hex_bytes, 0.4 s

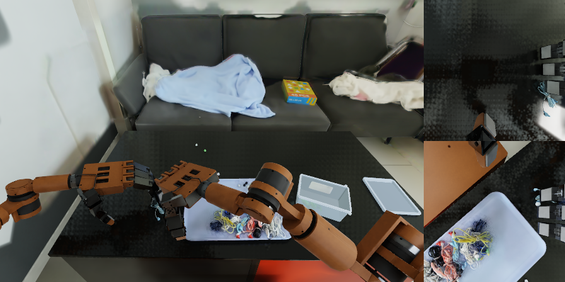R -91 565 334, 23 89 -40, -14 -38 -91, 104, tips -131 -34 145, -212 -152 116, -188 -184 115, -162 -211 104. L -331 645 426, -21 96 -18, 41 26 88, 114, tips -131 42 141, -207 168 100, -183 201 104, -153 224 98. Base. Camera 668, 0 61 79, 100 0 0

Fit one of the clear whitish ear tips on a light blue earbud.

70277783F8018157A41688008008008008008008008008008008008008098088478008008000FA8008008007F27FE7B67F27FF7B87FB7FF7E1800800806
